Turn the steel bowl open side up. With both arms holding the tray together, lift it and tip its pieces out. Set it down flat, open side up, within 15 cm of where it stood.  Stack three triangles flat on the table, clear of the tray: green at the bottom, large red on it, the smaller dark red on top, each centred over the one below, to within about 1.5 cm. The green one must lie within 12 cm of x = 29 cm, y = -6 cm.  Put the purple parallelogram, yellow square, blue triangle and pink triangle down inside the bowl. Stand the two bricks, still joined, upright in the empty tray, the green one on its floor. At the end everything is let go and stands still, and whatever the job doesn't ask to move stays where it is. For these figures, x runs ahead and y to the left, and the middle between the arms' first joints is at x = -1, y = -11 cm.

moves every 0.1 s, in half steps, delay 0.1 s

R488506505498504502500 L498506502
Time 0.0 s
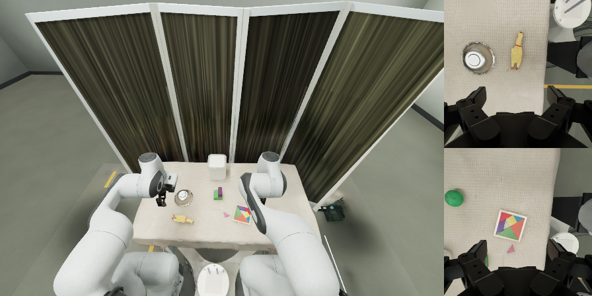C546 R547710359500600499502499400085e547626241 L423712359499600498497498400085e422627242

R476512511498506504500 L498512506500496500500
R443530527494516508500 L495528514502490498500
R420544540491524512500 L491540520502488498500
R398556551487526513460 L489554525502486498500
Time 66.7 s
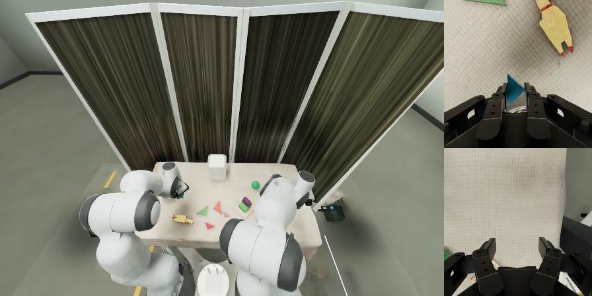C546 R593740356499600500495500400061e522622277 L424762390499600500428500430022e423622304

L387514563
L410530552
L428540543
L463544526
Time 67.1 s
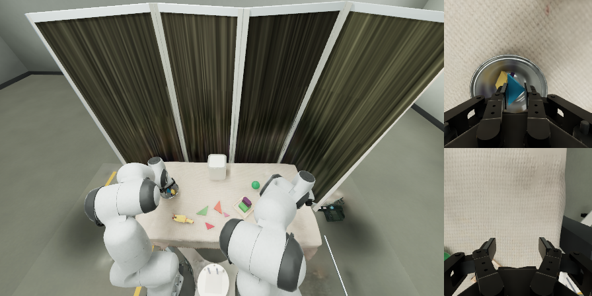C546 R593740356499600500495500400061e522622277 L401767401499600500428499430022e419627315

L481544517
L498528506
L502514506
L502500504502500498514
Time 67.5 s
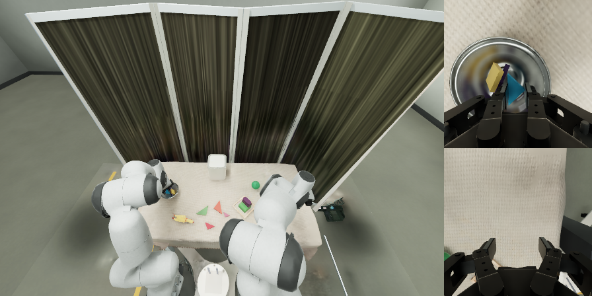C546 R593740356499600500495500400061e522622277 L397775404499600499428499430022e417632323

L500498504502500498508
L500498502500500498508
hold
hold
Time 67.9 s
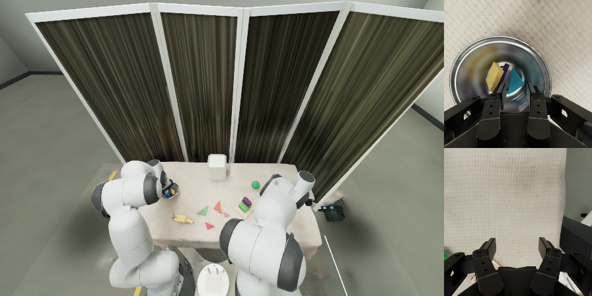C546 R593740356499600500495500400061e522622277 L397775404500600499428500430030e417632323

L502498504
hold
hold
hold
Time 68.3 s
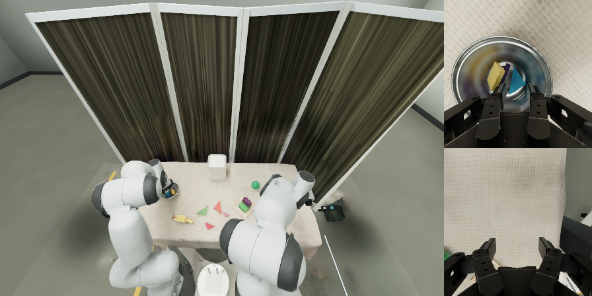C546 R593740356499600500495500400061e522622277 L397775404500600500428500430030e417632323

L502490500
L502480500
L520466491500498500500
L535460484
L571466469500494502500
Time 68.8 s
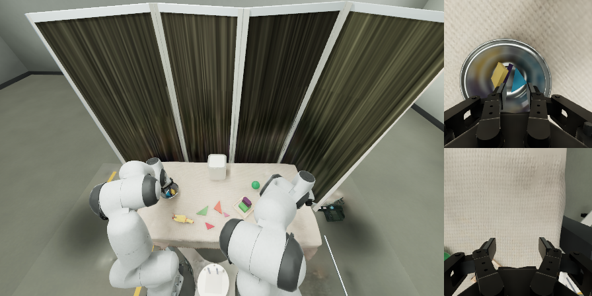C546 R593740356499600500495500400061e522622277 L400770404501600500429500430030e418630320

L592474462500492502500
L614486453500492502506
L618490453502492502506
L620496450502492502500
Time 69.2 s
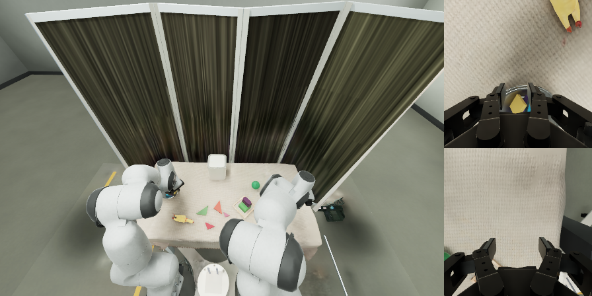C546 R593740356499600500495500400061e522622277 L417766397501600499432500427032e422625311

L622500450502490502500
L622502452500490502500
L620506454500492500500
L620506454502492500500
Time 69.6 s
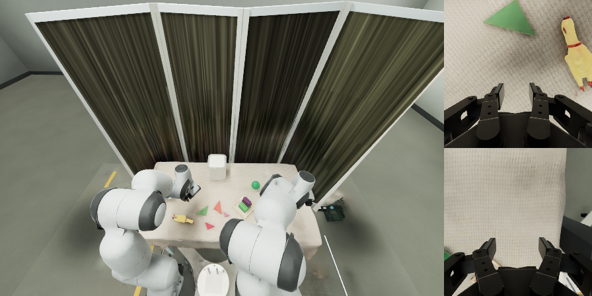C546 R593740356499600500495500400061e522622277 L447766385500600499437500422036e429623305

L620508452502492500500
L622512450502492502500
L620514454500490502500
L620518458500490500500
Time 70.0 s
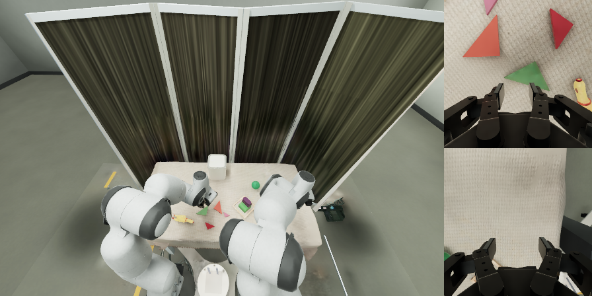C546 R593740356499600500495500400061e522622277 L470767376500600500441500419036e434623303

L622518458500492500500
L610522461502492502500
L598524463502492502500
L561522481
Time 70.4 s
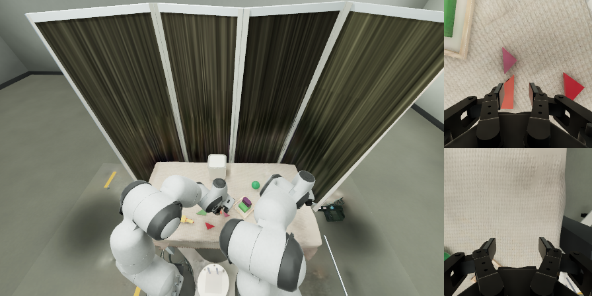C546 R593740356499600500495500400061e522622277 L498772365500600499447500415036e443626307

L534516492500496500500
L508506502
hold
hold
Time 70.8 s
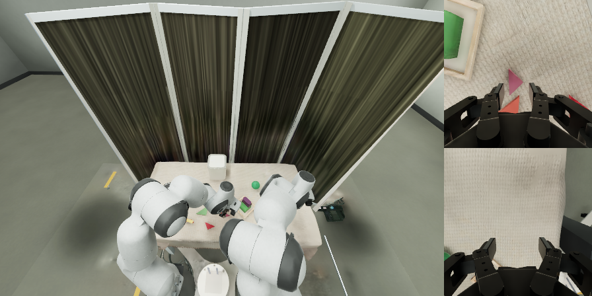C546 R593740356499600500495500400061e522622277 L505775364500600499449499414036e447629310

hold
hold
L500510500
L500522500
L502536502
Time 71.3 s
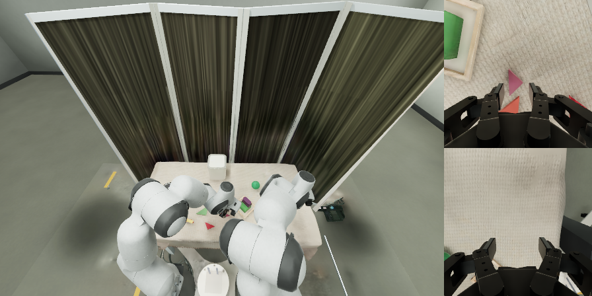C546 R593740356499600500495500400061e522622277 L505775363500600499449499414036e447629311

L504542502
L504528504
L502516504
L500504504
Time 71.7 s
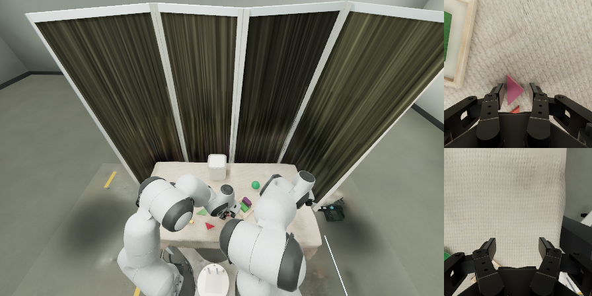C546 R593740356499600500495500400061e522622277 L505782363500600499449499414036e450632315

hold
L500502500502502500464
L500500500502502500464
L500500500500500500467
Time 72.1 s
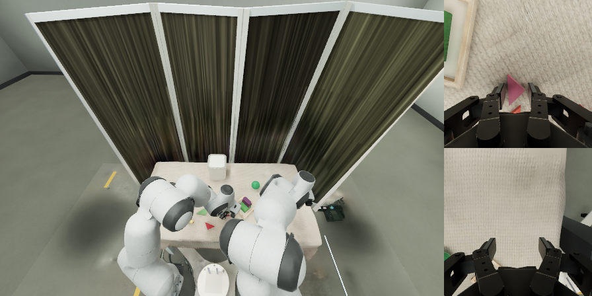C546 R593740356499600500495500400061e522622277 L505782364500600500449500414029e450632315

L500500500500500500476
L500500500500500500477
L500500500500500500477
L498490500500500500477
L498480500
L478458507
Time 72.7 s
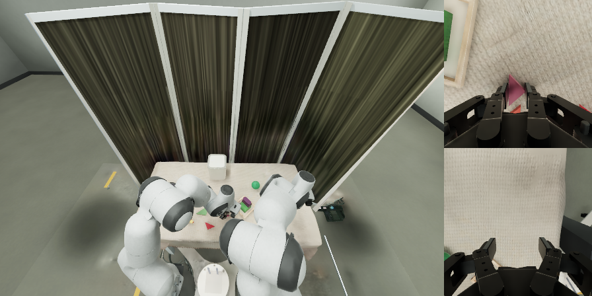C546 R593740356499600500495500400061e522622277 L505782364500600500449500414023e450632315

L461446512500504500490
L423446526500508500490
L399452533498510500490
L380462542498510500490
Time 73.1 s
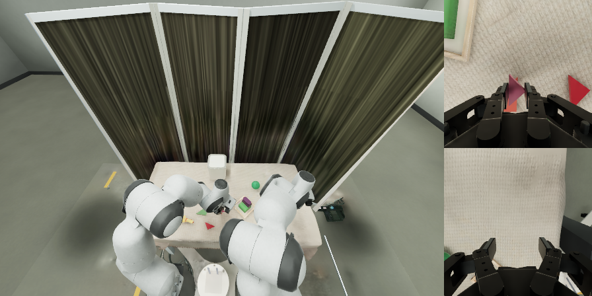C546 R593740356499600500495500400061e522622277 L494772368499600501446500416023e442626308

L376464544500510498490
L376472544500510498490
L376476542500510500490
L376480546500512500490
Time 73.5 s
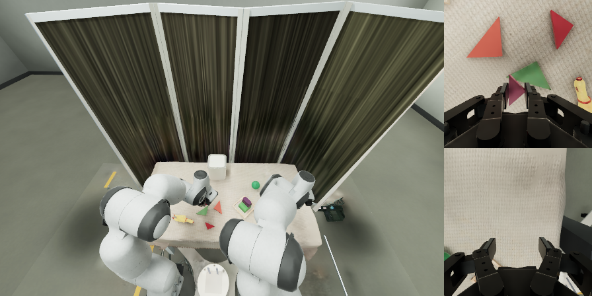C546 R593740356499600500495500400061e522622277 L467765378500600500440500420023e433622302

L376482546500512500490
L372488546498510500490
L374492548498510500490
L376498550500510500490
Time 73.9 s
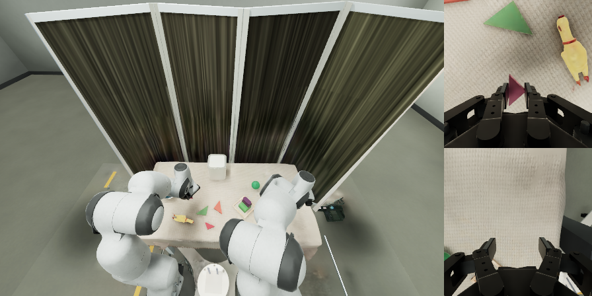C546 R593740356499600500495500400061e522622277 L443762387500600500435500424023e427622302

L376504550500510498490
L376512548500512498490
L378518550500512500490
L402532543500510500490
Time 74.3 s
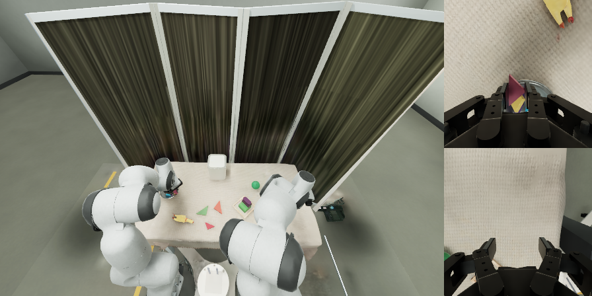C546 R593740356499600500495500400061e522622277 L412763398500600500428500430023e421625310

L422542536500508500490
L457546522
L477544513
L498528504
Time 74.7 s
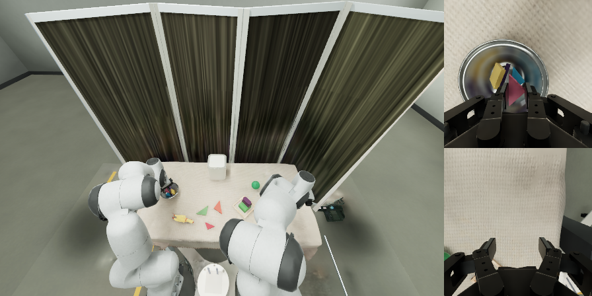C546 R593740356499600500495500400061e522622277 L398771404499600500425500434023e417630320

L500516502
L500504502500502498514
L500500502500502498508
L502500502500500498508
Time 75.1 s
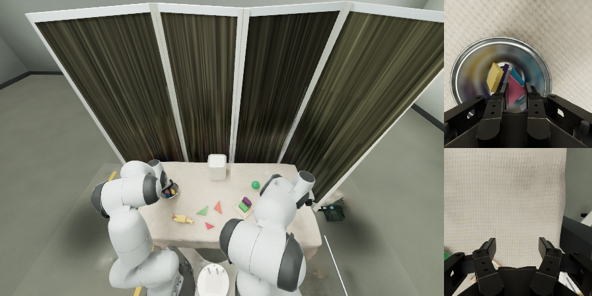C546 R593740356499600500495500400061e522622277 L397775404500600500425500434026e416632323

hold
hold
hold
hold
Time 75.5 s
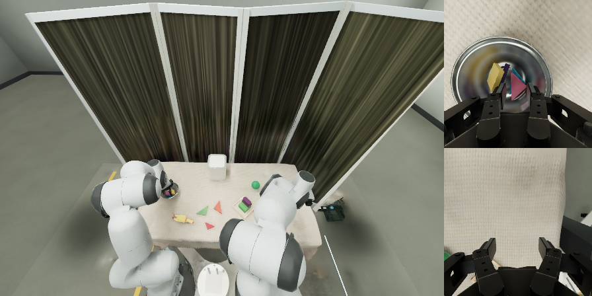C546 R593740356499600500495500400061e522622277 L397775404500600500425500434031e416632323

L502488500
L504476500
L526462491500504500500
L545456484500508502500
L587466472500514502500
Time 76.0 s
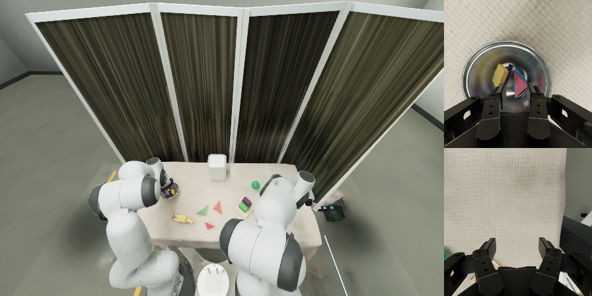C546 R593740356499600500495500400061e522622277 L400770404501600500423501436031e417630319

L610478465500520502500
L630492458500522500532
L632498458500520500532
L632504458500520500528
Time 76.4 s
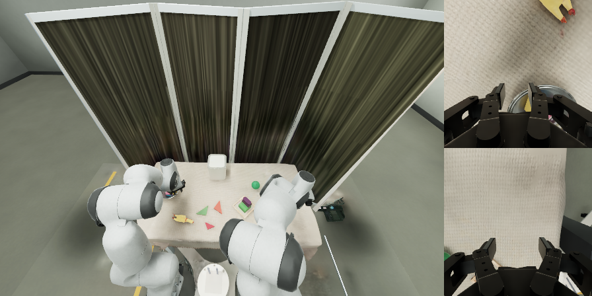C546 R593740356499600500495500400061e522622277 L425766397501600500414500448038e423625311

L634506460502520502520
L634510460502520502512
L632514460502520502500
L632518462502520500500
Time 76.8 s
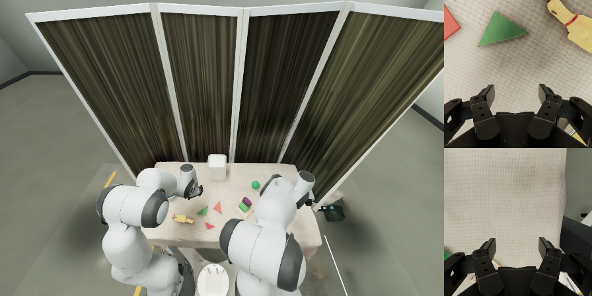C546 R593740356499600500495500400061e522622277 L451767389500600500408500461062e429624308

L632524464502520500500
L623528466500520500500
L613528471500520502500
L573524483500512500500
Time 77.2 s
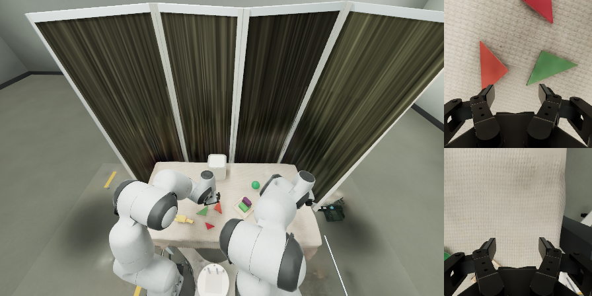C546 R593740356499600500495500400061e522622277 L482772379500600500402500478062e437627312

L544520490502506500500
L508510500
hold
hold
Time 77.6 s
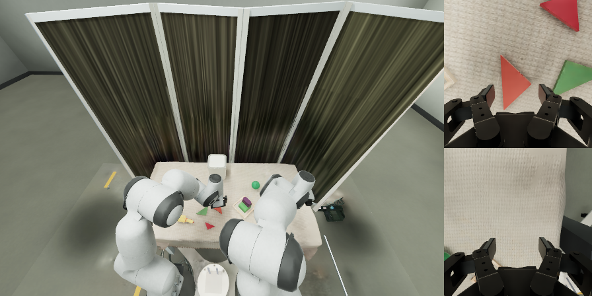C546 R593740356499600500495500400061e522622277 L490775377501600500401501483062e441629315

hold
hold
hold
hold
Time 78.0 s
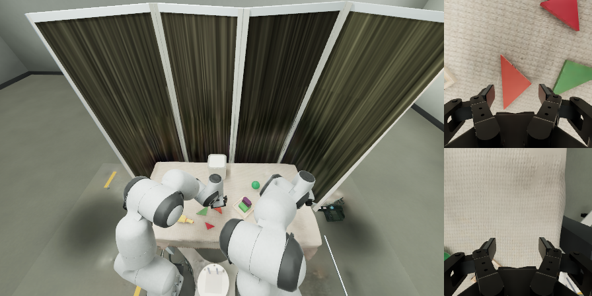C546 R593740356499600500495500400061e522622277 L490775377500600500401500483062e441629315

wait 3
L500510500
L500520500
L500536502
L502542504
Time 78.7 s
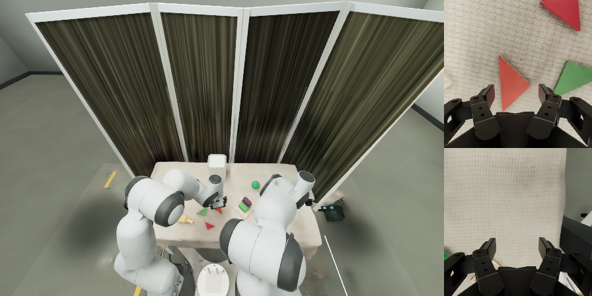C546 R593740356499600500495500400061e522622277 L490778377500600500401500483062e442630316

L502530504
L502516502
hold
hold
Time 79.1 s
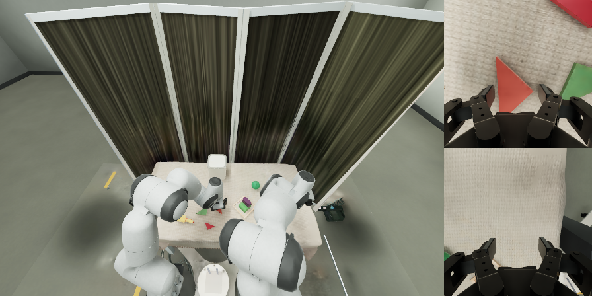C546 R593740356499600500495500400061e522622277 L490783377500600500401500483062e444633320

L502502502500500500460
L502502502500500500460
L502502502500500500460
L500500500498500500460
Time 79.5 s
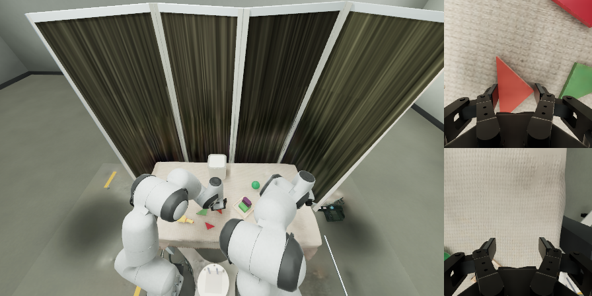C546 R593740356499600500495500400061e522622277 L490783377500600501401500483048e444633320

L500502498498500500460
L500502498498500500460
L500502498500500500460
hold
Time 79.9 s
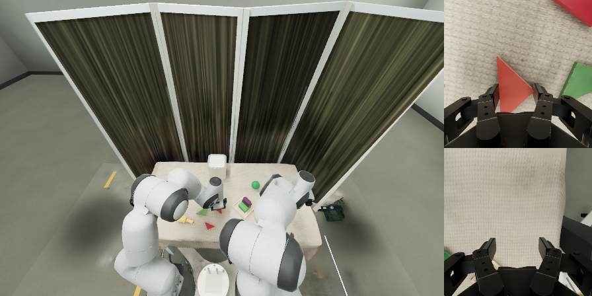C546 R593740356499600500495500400061e522622277 L490783377500600500401500483047e443633320

L498490498
L498480498500498500490
L480460493500482500490
L463446488500468500490
L435456475500450500490
L418470468500434500490
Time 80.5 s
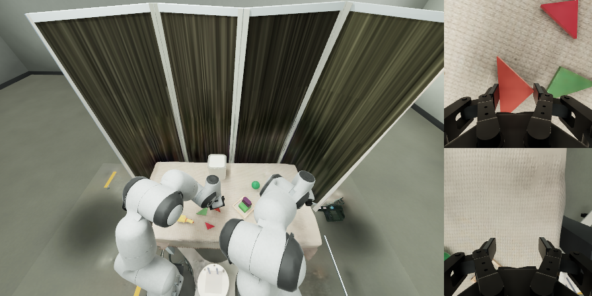C546 R593740356499600500495500400061e522622277 L484776376500600500406500465047e440629314

L416498468500436500490
L427512475502442500490
L457528484502462500490
L476534493502480500490
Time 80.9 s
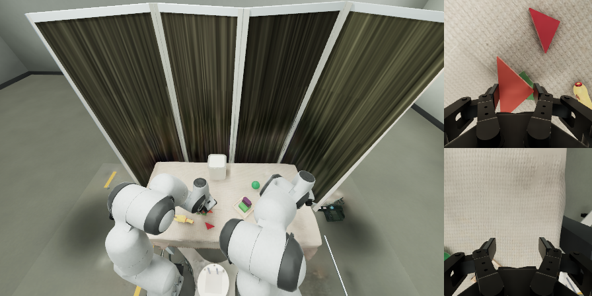C546 R593740356499600500495500400061e522622277 L468776369500600499431499428047e436625308

L494526500502490500490
L498514504
L502500504
hold
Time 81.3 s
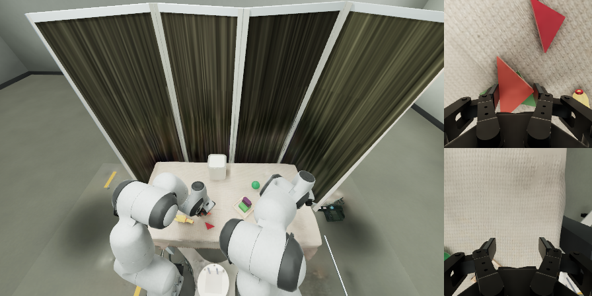C546 R593740356499600500495500400061e522622277 L467781369500600500436500423047e437627311

L500498502500500502514
L500498502500500502509
L500498502500500500509
hold
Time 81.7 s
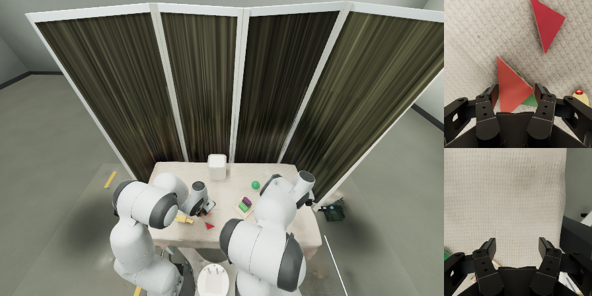C546 R593740356499600500495500400061e522622277 L467781369500600500436500423054e437627311

hold
hold
hold
hold
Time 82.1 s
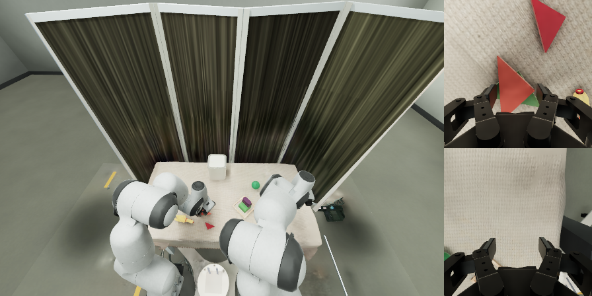C546 R593740356499600500495500400061e522622277 L467781369500600500436500423056e437626311

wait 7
L500490500
L500480498
L505466486500496502500
L509460474500490502500
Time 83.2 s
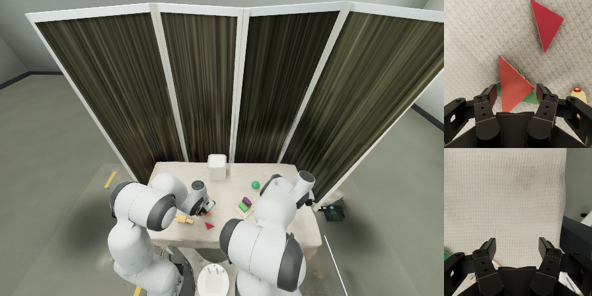C546 R593740356499600500495500400061e522622277 L467778369500600500436500423056e436625308

L523470445500480500490
L531484425500474500490
L538502410500472500494
L540508414500468500500
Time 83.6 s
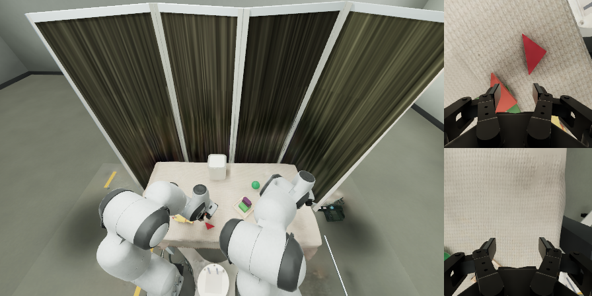C546 R593740356499600500495500400061e522622277 L472773357500600500449500414046e434621298

L527508441500478500500
L516506465500488500500
L506502492500492500500
L502502496
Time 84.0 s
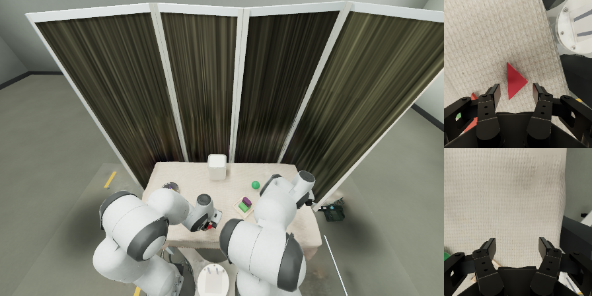C546 R593740356499600500495500400061e522622277 L476775346500600500462500408047e435621294

hold
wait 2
L504510500
L504522500
L502536500
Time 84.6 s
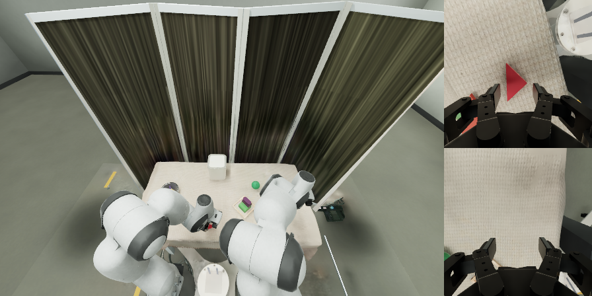C546 R593740356499600500495500400061e522622277 L477775345500600500463500407047e436621294

L500540502
L498528504
L500516504
L502504502
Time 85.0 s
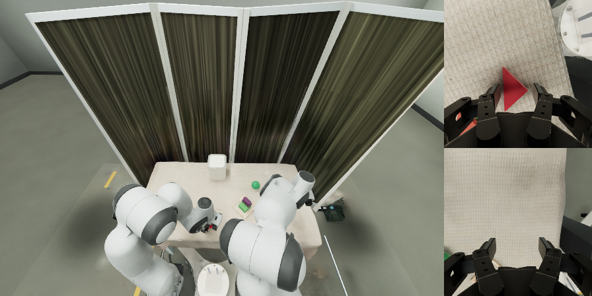C546 R593740356499600500495500400061e522622277 L477782345500600500463500407047e440624303

hold
L500502502500502500460
L498502502500502500460
L498502502500500500460
